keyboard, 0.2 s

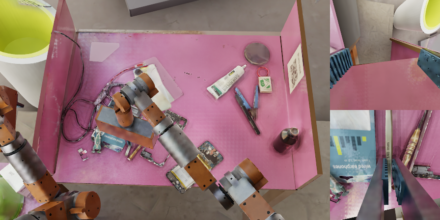R -98 1136 372, 0 100 0, 94 0 -35, 6. L -403 1049 394, 0 96 28, 1 -28 96, 88. Camera 1166, 0 92 38, 100 0 0

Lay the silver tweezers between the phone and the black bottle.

R> d1 r8 w1 x6
